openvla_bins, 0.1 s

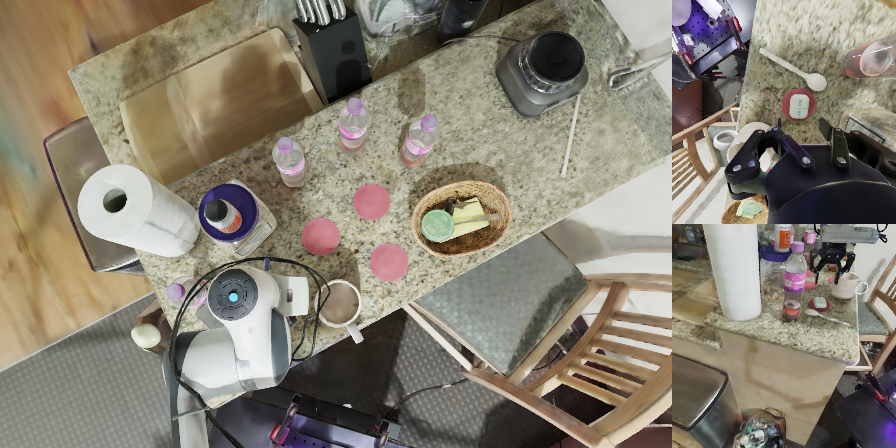R -128 154 973, 3 18 98, -71 -69 15, 66. Camera 1079, 0 -16 -99

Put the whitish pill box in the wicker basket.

128 128 130 128 128 127 194
